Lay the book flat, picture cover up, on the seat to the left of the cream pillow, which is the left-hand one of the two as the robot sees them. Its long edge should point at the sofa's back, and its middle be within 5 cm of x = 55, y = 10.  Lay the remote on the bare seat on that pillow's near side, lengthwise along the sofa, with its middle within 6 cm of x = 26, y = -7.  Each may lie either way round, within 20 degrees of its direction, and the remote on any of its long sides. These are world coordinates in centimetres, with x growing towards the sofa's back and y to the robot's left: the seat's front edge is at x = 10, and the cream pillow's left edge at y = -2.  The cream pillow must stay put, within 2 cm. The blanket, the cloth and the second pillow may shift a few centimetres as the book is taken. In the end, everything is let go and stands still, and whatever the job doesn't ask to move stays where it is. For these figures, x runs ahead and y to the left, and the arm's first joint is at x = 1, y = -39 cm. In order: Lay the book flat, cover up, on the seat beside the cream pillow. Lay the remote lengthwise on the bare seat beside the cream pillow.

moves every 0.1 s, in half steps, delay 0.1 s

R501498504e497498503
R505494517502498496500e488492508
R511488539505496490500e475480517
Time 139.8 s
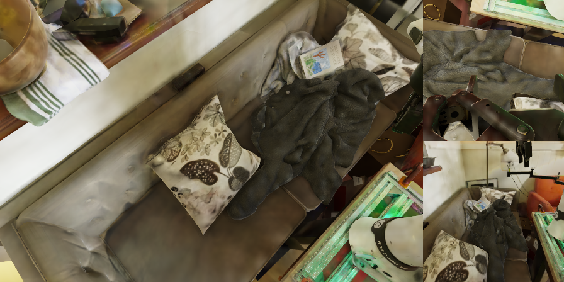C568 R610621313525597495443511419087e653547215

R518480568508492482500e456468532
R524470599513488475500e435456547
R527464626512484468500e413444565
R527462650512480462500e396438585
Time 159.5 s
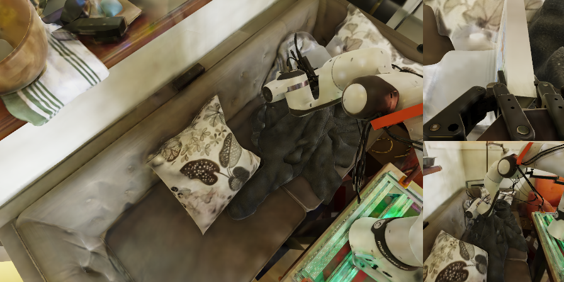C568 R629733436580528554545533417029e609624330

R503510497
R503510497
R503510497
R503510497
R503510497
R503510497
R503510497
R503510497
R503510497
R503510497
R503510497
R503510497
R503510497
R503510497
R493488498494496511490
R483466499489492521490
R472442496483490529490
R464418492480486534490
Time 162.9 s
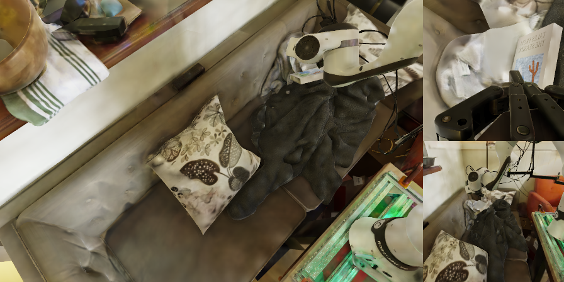C568 R613698432545569557548535420000e628575321

R500498492
R501502489499502499500e493494498
R501510480493502501500e495494497
R502522469486502505500e495494497
R501538453477504510500e497494497
R502548442470504514500e500496497
R499554433465502518500e503496497
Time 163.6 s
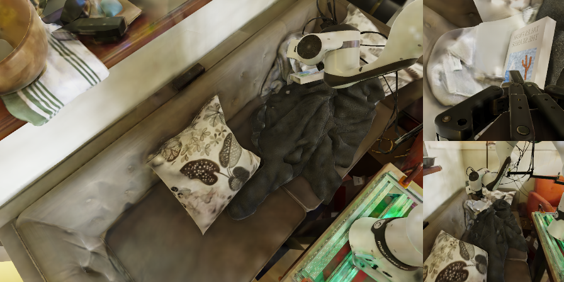C568 R613702429543574552547531417000e628575321

R495558429463502522500e503496497
R493556429463502525500e504496496
R491550433464502529500e504496496
R489542443468502534500e506494497
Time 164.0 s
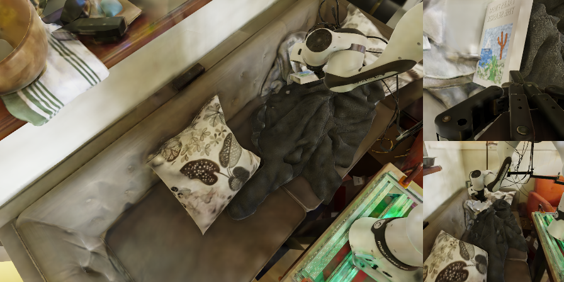C568 R613711420534586537543521412000e629576322

R492534456475502535500e506494497
R499526469482502537500e507494496
R507516481490504536500e507494496
R516508491497506532500e504494496
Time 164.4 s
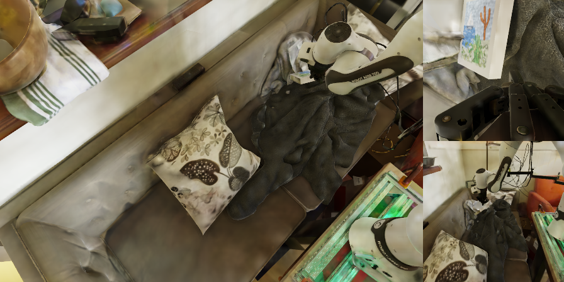C568 R613716416515595526538519409000e631576322

R525500501501506528500e504494496
R535496506506508524500e504494496
R542492511509508519500e503492495
R548490511511510515500e502492496
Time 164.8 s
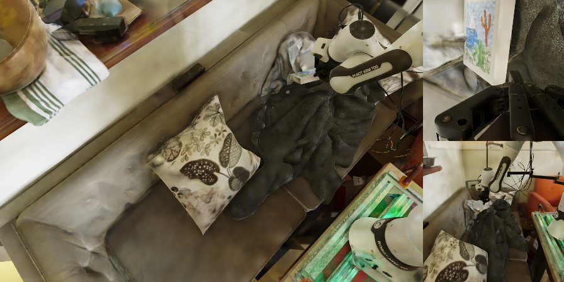C568 R618716419503596529532526409000e632576322

R551488508511510512500e502492496
R547490504510508508500e499492496
R537492499507508505500e499492496
R523496493504506504500e496492496
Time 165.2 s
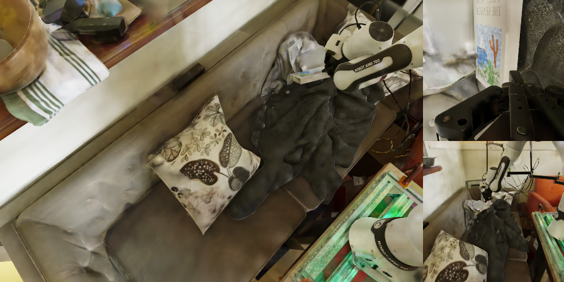C568 R628714423500593536525535410000e633576321

R508498488e495492497
R497500484
R492502483
R491502481
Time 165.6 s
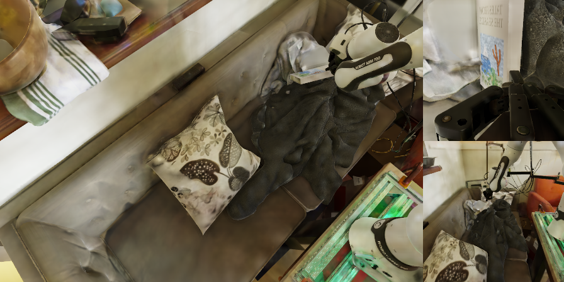C568 R630713424499593538524537410000e634576321

R491502481
R491502481
R492500483
R495498488
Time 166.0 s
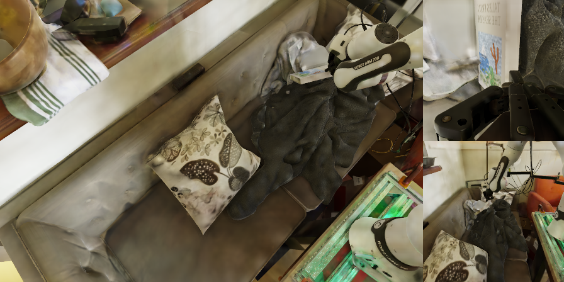C568 R629714423499593537523536410000e633576321

R499494493
R502494496
R503496497
hold
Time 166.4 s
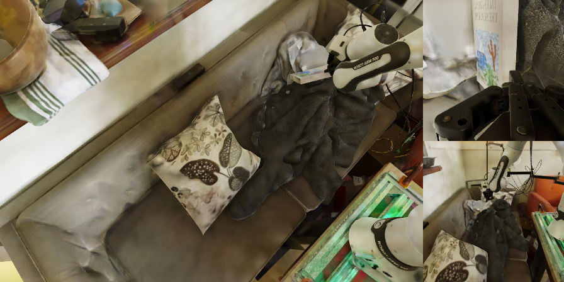C568 R628714422499593537523536410000e633575321

hold
hold
hold
hold
R501516510508498500540
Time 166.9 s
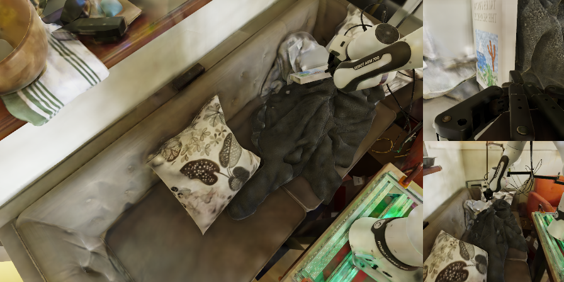C568 R629714421499593537523536410000e633575321

R503530519518498502540
R501544526525498504540
R501560528528498507540
R500568533529498509540
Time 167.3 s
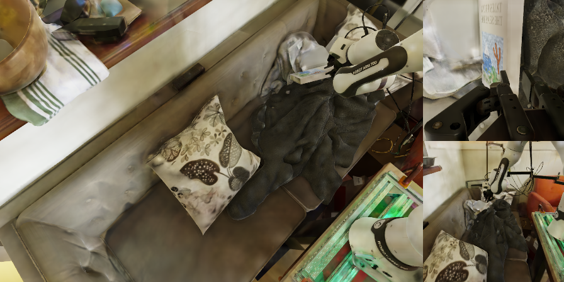C568 R629715423498590544524543413027e632578322

R499568538532498509540
R500564545531498507537
R499562550528498507527
R496558555521498505517
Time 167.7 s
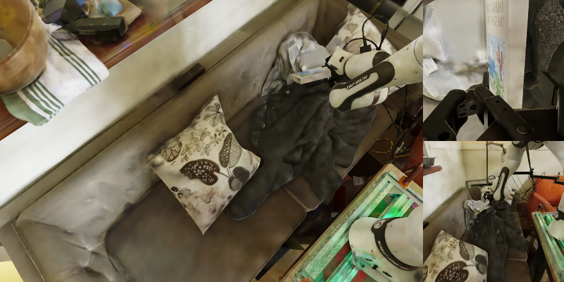C568 R630723425494583555522555420066e633588327

R494556559515498505508
R494542551511500503500
R493536549508500503500
R490534546505500503500
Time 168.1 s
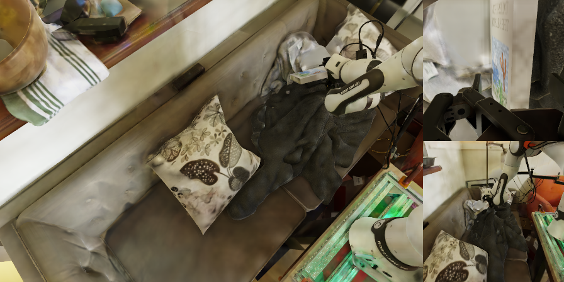C568 R630729430493580560523560423079e633597329

R491534543505500503500
R490532536
R490532531
R490532528
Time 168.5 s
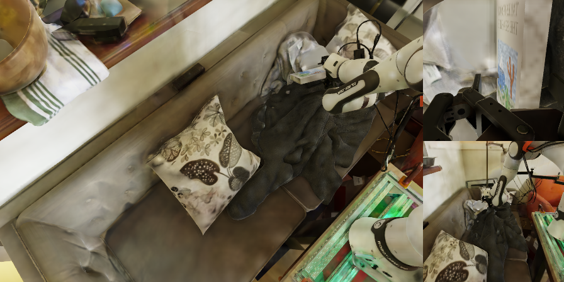C568 R629731433493578562523561424079e633601330

R490532528
R491532529
R491534529
R493530525
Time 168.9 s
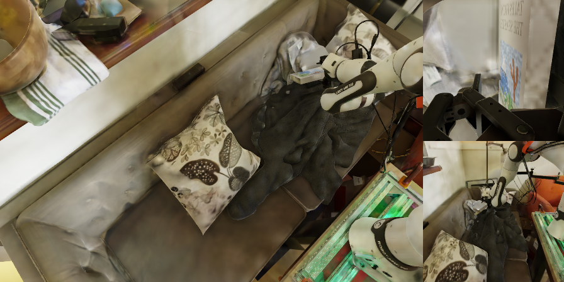C568 R629732436493578562523562425079e633604331

R493526519498500504460
R495524515498500504460
R495520512498500504460
R495518512501500504460
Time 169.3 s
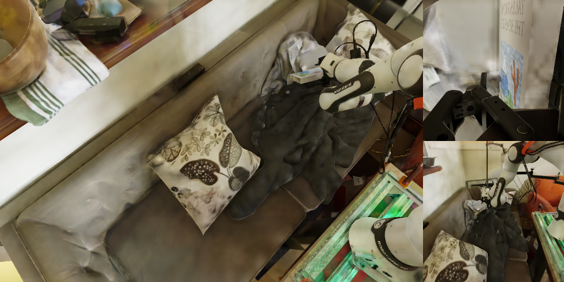C568 R629734437493579562523561424060e633606331

R495514515501500504460
R498512515501500504460
R499506514503500503466
R501502510501500501473
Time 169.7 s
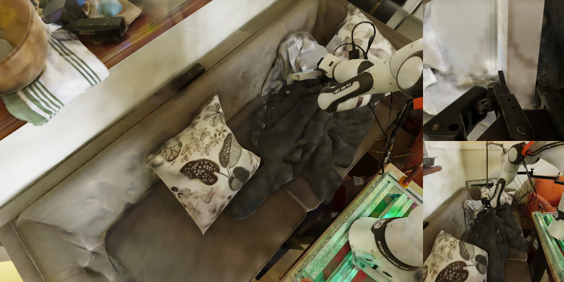C568 R628736437492579561522561424027e634608331

R501502510501500501473
R501500510503500500473
R501500510
R502500509
R502500509
R502500509
R502500509
R502500509
R502500509
R502500509
R502500509
R502500509
R502500509
R502500509
R502500509
R502500509
R502500509
R502500509
R502500509
R501490510493502498490
R501480510486502496490
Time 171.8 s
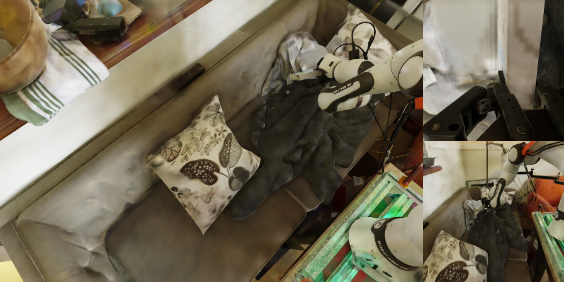C568 R628736437492579561522561424027e635607331

R499470511479502495490
R501460510473502494490
R500450508471504494490
R501440507469504493490
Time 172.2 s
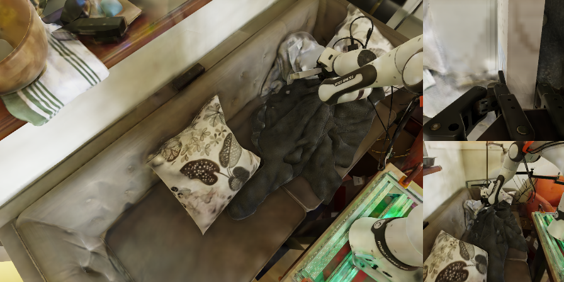C568 R627734439494586551523551417027e634603330

R498432504469504493490
R499426501468504491490
R497422494466506493490
R498418491465506494490
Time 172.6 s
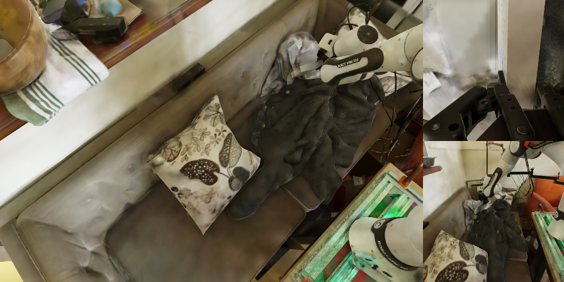C568 R627726441498593536524536410027e634597329

R495410486468508497490
R493404480467508500490
R490400474467508502490
R490398468469508504490
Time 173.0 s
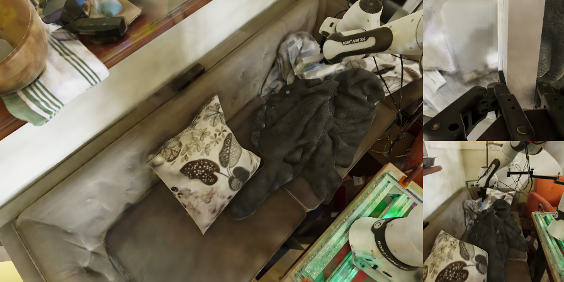C568 R627716441501597522522522405027e633592328

R490398468469508504490
R489398467469508504490
R489426472479506503490
R488452481487504504490
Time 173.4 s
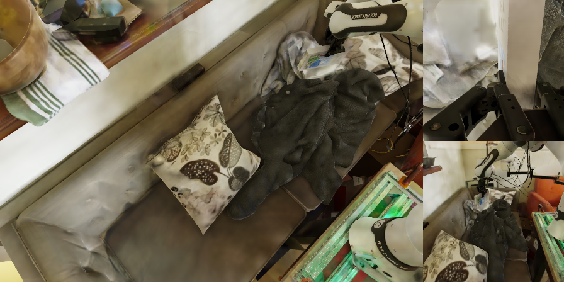C568 R626703438500600507518507402027e632587326

R491476484494502503490
R492488483
R491490484
R492490485
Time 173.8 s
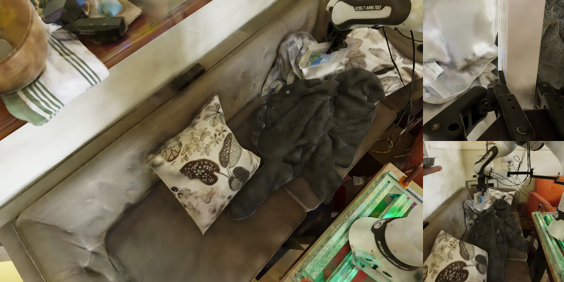C568 R626700438499600504517504402027e632586326

R492488485
R495488488
R498488489
R499492490
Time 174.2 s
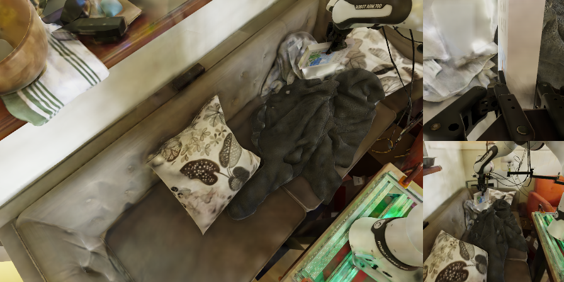C568 R625699437498600504517504401027e632585326

R499494493
R500498494
hold
R504502502
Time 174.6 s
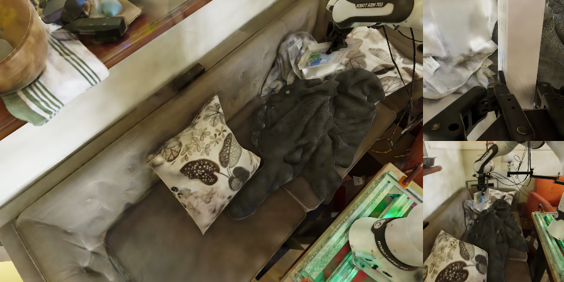C568 R625698436498600503517503402027e632584325

R505504503
R504502504
R501502504
R500502506
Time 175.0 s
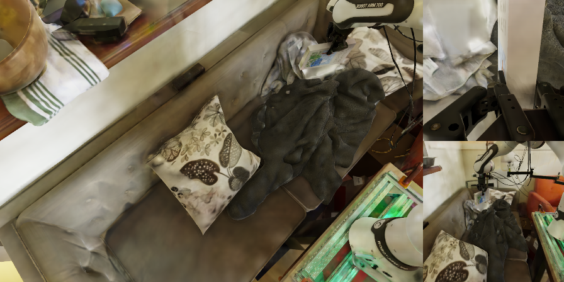C568 R625699436499600503517503401027e632583325

R498502504
R500500506
R500500506
R485492481500504500490
R470482457500506500490
R458476438500508500490
R450468421499510499490
R450462411499510499490
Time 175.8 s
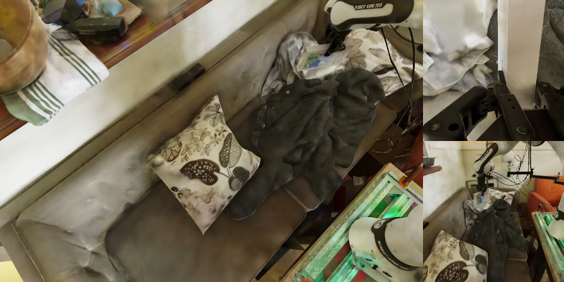C568 R620697431499600502514502401027e630578323

R453462408499510499490
R454462404499510499490
R454462404500510500490
R454464407500510500490
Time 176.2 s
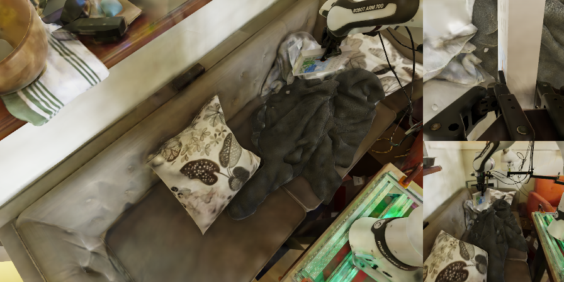C568 R614693421499600501511501401027e628569318

R451464407500510500490
R447464405500510500490
R445466409500510500490
R443468409500510500490
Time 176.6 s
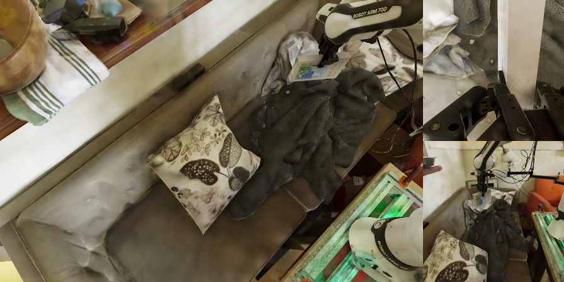C568 R606688408500600500505500400027e625559310

R438468410501512501490
R438470413501512501490
R435472413500510503490
R435474413499510501490
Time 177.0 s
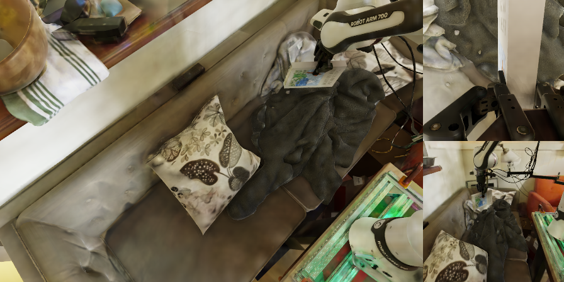C568 R599685398500600499500499400027e622553304

R434474414499510501490
R431476417500512500490
R429478418501512501490
R428480420501512501490
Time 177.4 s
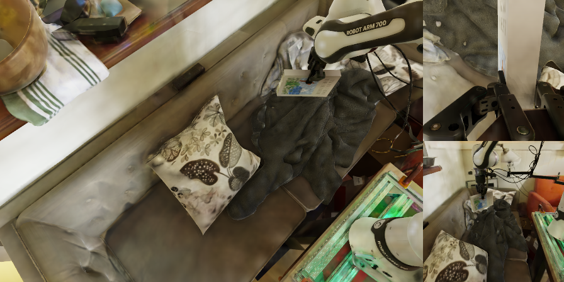C568 R590683386499600496494496400027e619548297

R448484439501508501490
R448486442501508501490
R444488440501510501490
R433488434500512503490
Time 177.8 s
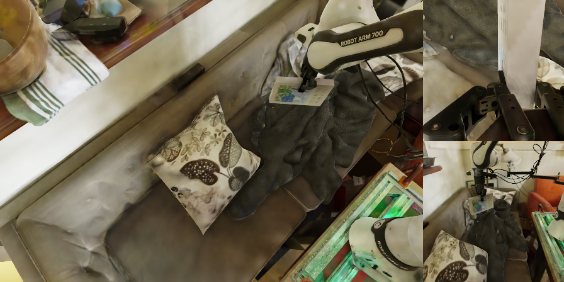C568 R582682376498600495489495401027e617545292

R443490446501508501490
R439488444501508501490
R438490443501510501490
R430490437500512503490
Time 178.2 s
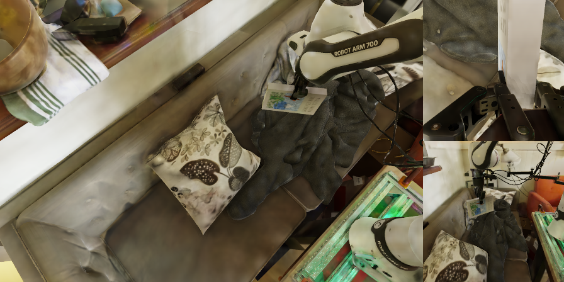C568 R573682368497600494484493402027e615543288

R440490449501508501490
R439490447501508501490
R436490444501510501490
R428490435499512501490
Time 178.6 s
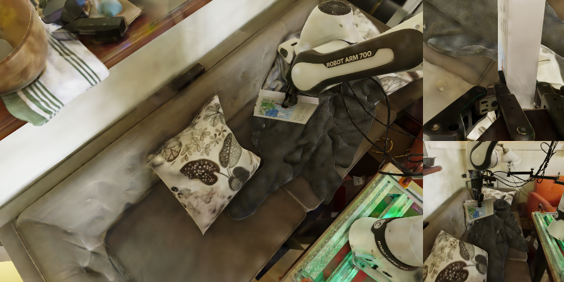C568 R564681359496600492478491403027e612542285

R442490447500508503490
R438490446500508503490
R436490444501510501490
R430492437501512501490
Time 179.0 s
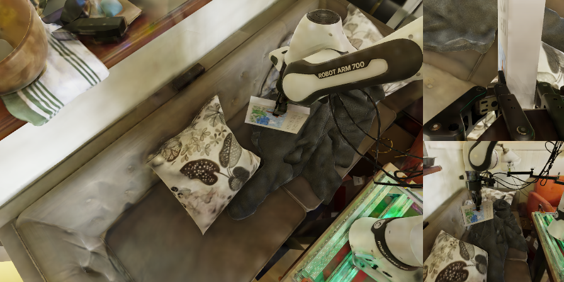C568 R555681351495599490473489404027e610541283

R440492449501508501490
R439490444500508503490
R436490444500510503490
R430490437500512503490
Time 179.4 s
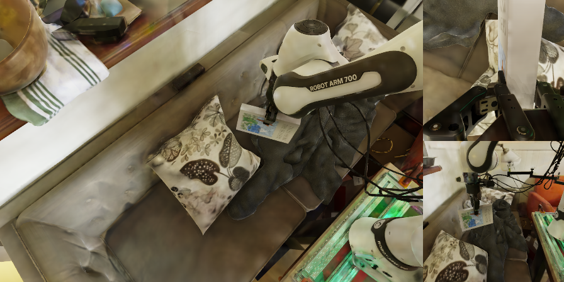C568 R548681343494599489468488406027e609541281

R440490449501508501490
R438490446501508501490
R436490444500510503490
R427492437500512503490
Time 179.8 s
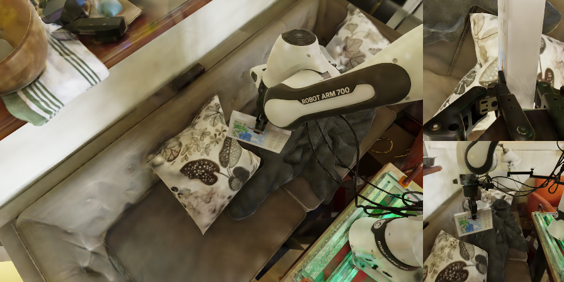C568 R539681335493599488463486408027e607541279

R440492449500508503490
R438492446500508503490
R435492443500510503490
R426494435500512503490
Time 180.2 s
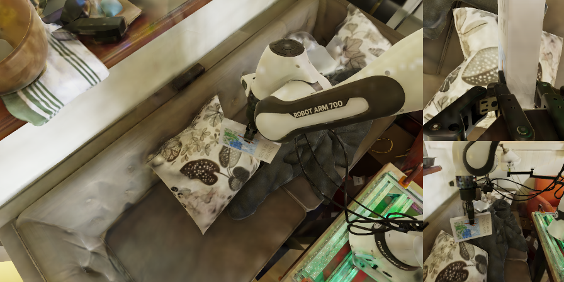C568 R530681326491599487458484411027e604541277

R436494447500508503490
R434496444500508503490
R429498442497510503490
R421498436497512503490
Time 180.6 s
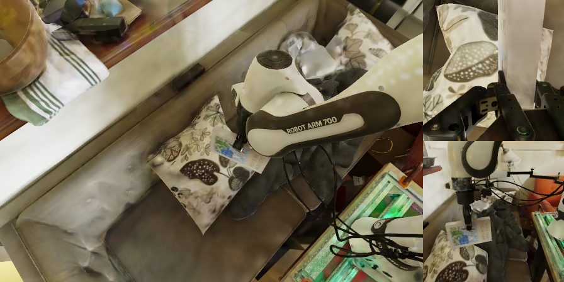C568 R523680319490599487454484413027e603541276

R431500447497508503490
R424500445497508505490
R418500445497510505490
R410500438494512505490
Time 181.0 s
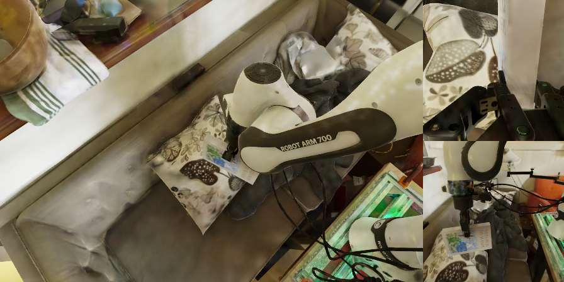C568 R515680310489598486449483416027e600541275

R422500449494510505490
R417498446494510505490
R414498443494510505490
R406498437494512505490
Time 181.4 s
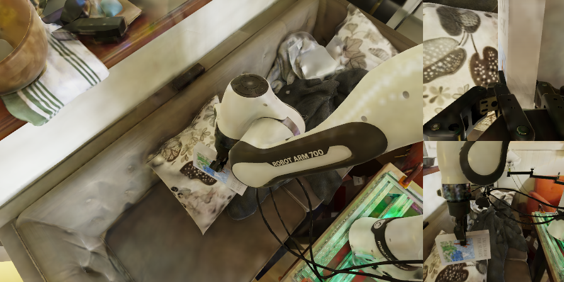C568 R507680302488598485445481419027e597542275

R419500446496508504490
R418500445496508504490
R415500442496510504490
R409500437497510505490
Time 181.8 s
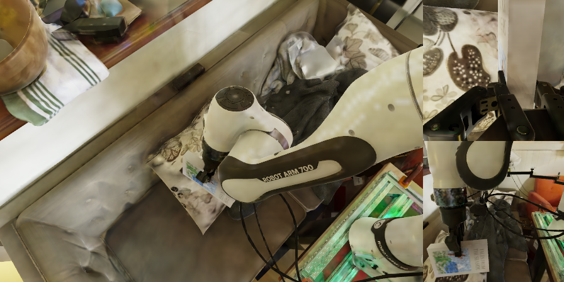C568 R498680293486598483440478423027e594543275

R422502449498508504490
R419506449498508504490
R416508449497508503490
R408510443496510504490
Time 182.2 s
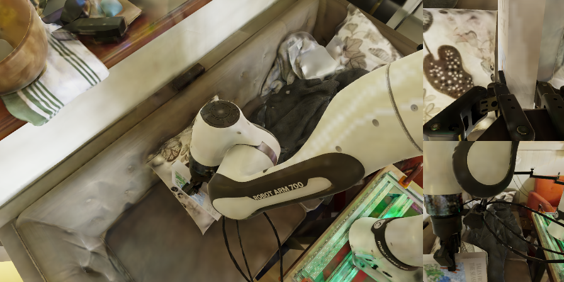C568 R490680285484597482437476426027e590545275

R423510456498506504490
R420520456498508504490
R419526457498508504490
R409534450497510505490
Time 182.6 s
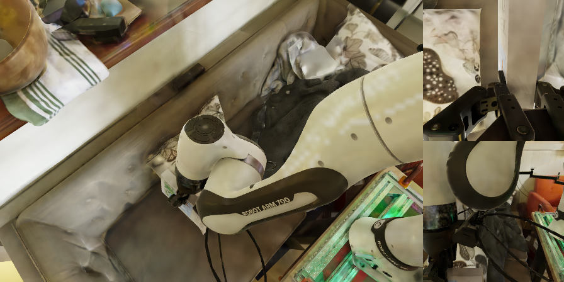C568 R482681278482597481434474430027e585548276

R423528462498506504490
R423536462498506504490
R420544465498508504490
R414550461497510505490
